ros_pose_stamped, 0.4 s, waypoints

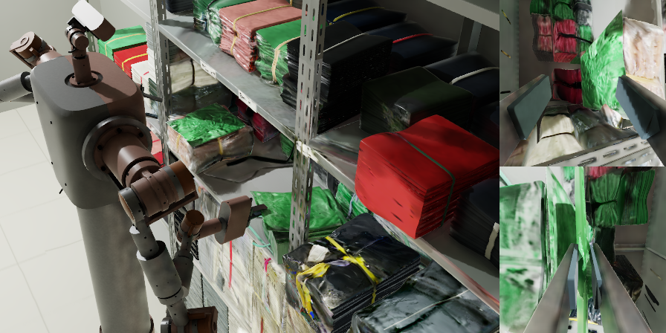R 445 -120 154, 97 14 -19, 20 -6 98, 9. L 379 478 244, 84 -44 -32, -34 4 -94, 60. Camera -386 -1361 1378, 44 69 -58, 84 -54 0
right_pose: {position: {x: 0.4446, y: -0.1202, z: 0.1536}, orientation: {x: 0.533, y: 0.559, z: 0.498, w: 0.395}}
right_gripper: {position: 0.0094}
left_pose: {position: {x: 0.3785, y: 0.4776, z: 0.2440}, orientation: {x: -0.463, y: 0.669, z: -0.514, w: 0.271}}
left_gripper: {position: 0.0604}

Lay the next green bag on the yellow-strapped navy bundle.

right_pose: {position: {x: 0.4110, y: -0.0907, z: 0.2614}, orientation: {x: 0.426, y: 0.539, z: 0.563, w: 0.460}}
right_gripper: {position: 0.0006}
left_pose: {position: {x: 0.3786, y: 0.4776, z: 0.2442}, orientation: {x: -0.463, y: 0.669, z: -0.513, w: 0.272}}
left_gripper: {position: 0.0597}
